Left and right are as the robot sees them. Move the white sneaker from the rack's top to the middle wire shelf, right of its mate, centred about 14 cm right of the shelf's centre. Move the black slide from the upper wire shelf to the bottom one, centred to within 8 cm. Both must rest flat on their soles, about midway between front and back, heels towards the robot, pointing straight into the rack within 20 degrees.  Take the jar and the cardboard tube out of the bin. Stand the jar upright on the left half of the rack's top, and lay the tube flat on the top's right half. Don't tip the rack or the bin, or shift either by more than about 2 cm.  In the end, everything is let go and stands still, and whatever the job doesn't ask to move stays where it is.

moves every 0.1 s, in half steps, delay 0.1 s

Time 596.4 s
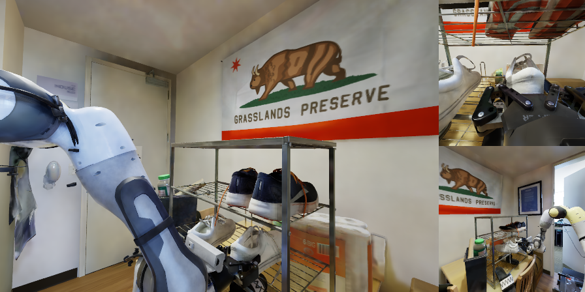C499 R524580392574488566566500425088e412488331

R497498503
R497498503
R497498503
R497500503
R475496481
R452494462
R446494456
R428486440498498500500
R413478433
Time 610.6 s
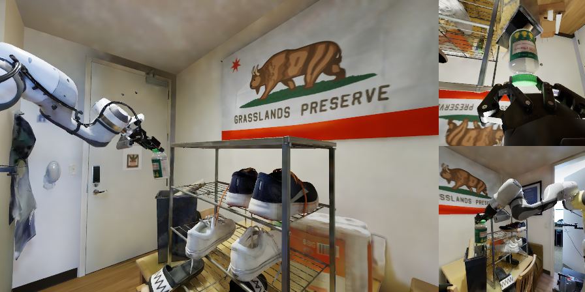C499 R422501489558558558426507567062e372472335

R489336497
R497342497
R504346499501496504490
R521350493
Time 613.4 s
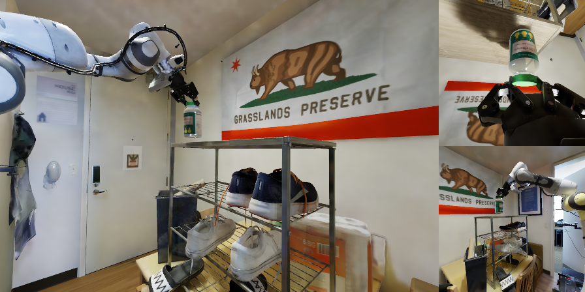C499 R472452454551567554426503567062e384474333

R544524502
R536524505500498500490
R531524507
R529522507
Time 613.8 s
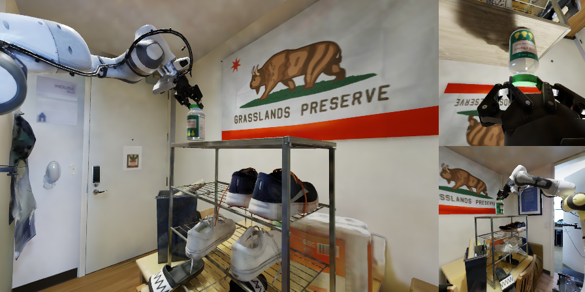C499 R475456453550569553425503566062e385475333

R529520507502500500490
R530520505
R530520505
R528514505
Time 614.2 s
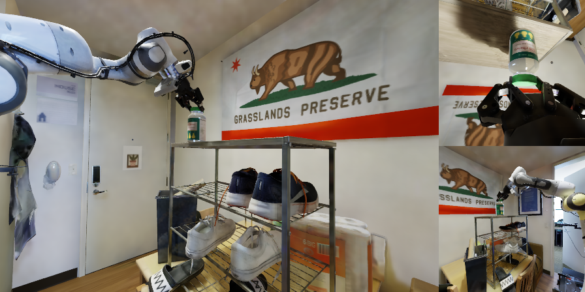C499 R476458453549569553425502566062e385475333

R524514504
R521514503
R521514503
R521514503
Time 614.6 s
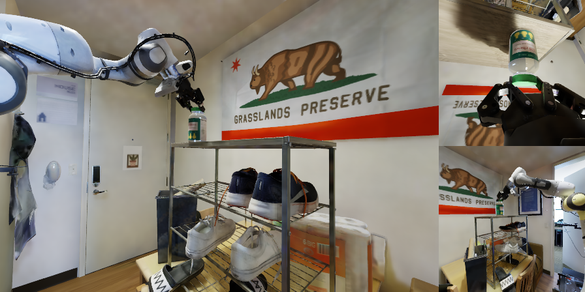C499 R477458453549569553425502566062e386475333

R521514501
R519514502
R515514501
R508514500
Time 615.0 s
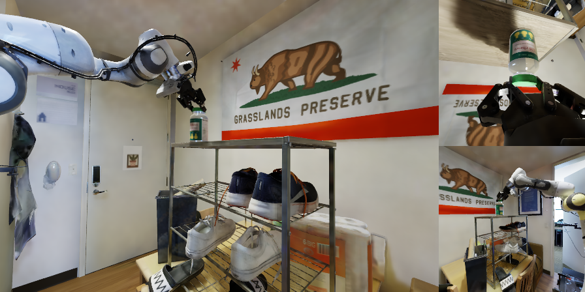C499 R479458453550568554425502566062e386475333

R506512501
R506512499
R504512499
R504512499497500503526
R504512499497500503526
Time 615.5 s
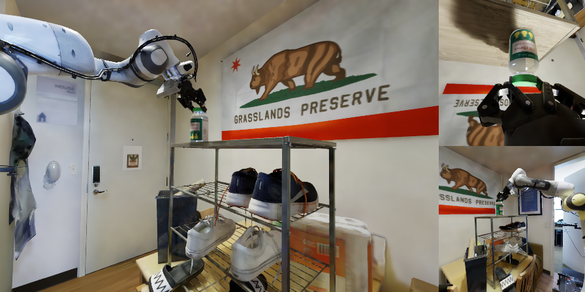C499 R479458453550567554425502566062e386475333

R504512499497500503526
R504508499497500503520
R498496500498500500511
R496488501
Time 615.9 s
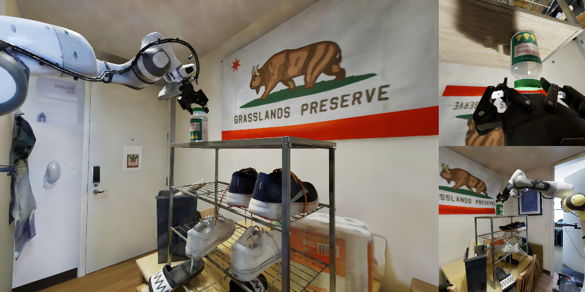C499 R480462453549569553425502566087e386475333

R494484501
R494486501
R497490503
R499496504
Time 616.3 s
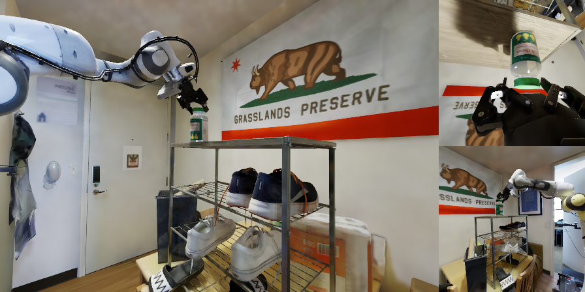C499 R480460453549569553425502566088e386475333

R503500503
R505502503
R505502503
R486476485
